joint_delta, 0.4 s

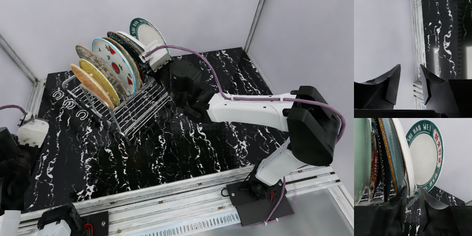R joints 45 88 57 35 28 -26, 394 -42 294, 96 29 6, 24 -88 42, 19. L joints 7 31 40 -43 -20 40, 186 412 200, 72 43 -54, -7 -74 -67, 36. Camera -120 2 716, 56 -11 -82, -20 -98 0

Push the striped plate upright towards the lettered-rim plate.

R499502503496501519499 L500500500500500500499
